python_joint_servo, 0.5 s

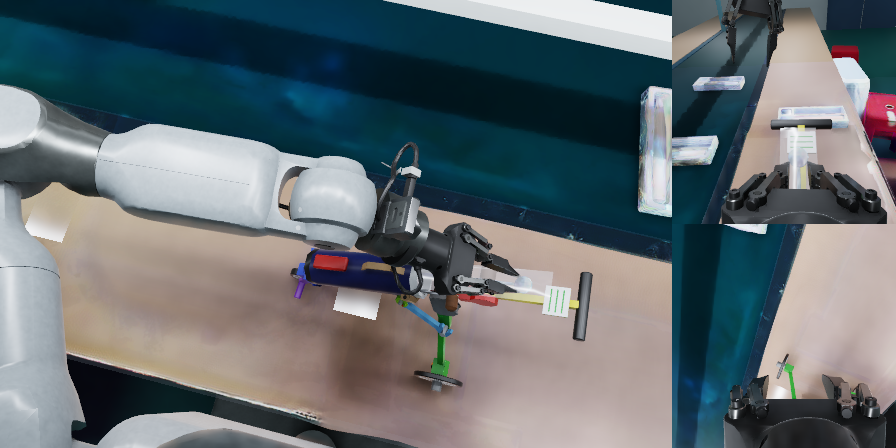R joints 110 23 -148 83 -136 -28 80, 420 -430 359, 11 43 -90, -91 -32 -26, 63. L joints -23 -61 66 -113 -76 26 5, 336 -218 311, 2 -87 -49, -100 -2 -1, 21. Camera 136 -28 1060, 28 7 -96, 24 -97 0
right.servo_j([1.913, 0.407, -2.577, 1.440, -2.377, -0.485, 1.394])
right.gripper.move(0.063)
left.servo_j([-0.408, -1.063, 1.148, -1.975, -1.329, 0.455, 0.084])
left.gripper.move(0.021)

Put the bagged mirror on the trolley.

right.gripper.move(0.062)
left.servo_j([-0.359, -0.894, 1.215, -2.025, -1.207, 0.321, 0.183])
left.gripper.move(0.010)
